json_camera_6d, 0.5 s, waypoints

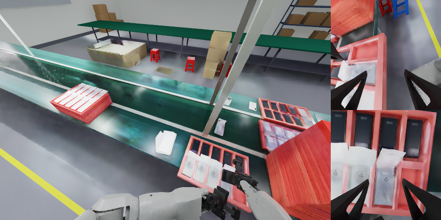R 409 423 710, 14 36 92, 94 23 -23, 79. L 347 534 642, 74 47 48, -38 88 -28, 88. Base. Camera 884, 0 -69 -72
{"right": {"position": [0.409, 0.423, 0.710], "rotation": [0.300, -0.904, 0.304, 0.943, 0.234, -0.235], "gripper": 0.079}, "left": {"position": [0.347, 0.534, 0.642], "rotation": [0.556, -0.030, -0.831, -0.376, 0.882, -0.284], "gripper": 0.088}, "base": [0.000, 0.000, 0.000]}

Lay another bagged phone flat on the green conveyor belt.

{"right": {"position": [0.411, 0.428, 0.719], "rotation": [0.303, -0.905, 0.299, 0.944, 0.243, -0.223], "gripper": 0.080}, "left": {"position": [0.348, 0.539, 0.654], "rotation": [0.565, -0.027, -0.824, -0.380, 0.879, -0.289], "gripper": 0.089}, "base": [0.000, 0.001, 0.000]}
